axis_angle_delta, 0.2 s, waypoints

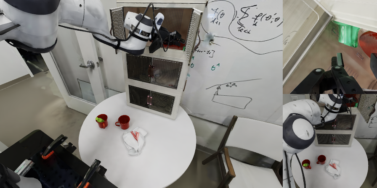R 888 -192 612, 54 -76 -36, 52 64 -57, 41. Camera 117 -355 821, 68 38 -62, 49 -87 0

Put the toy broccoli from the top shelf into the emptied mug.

position: -0.3 0.0 -0.1; rotation: 0.73 0.57 -0.37 0.3; gripper: 4.0
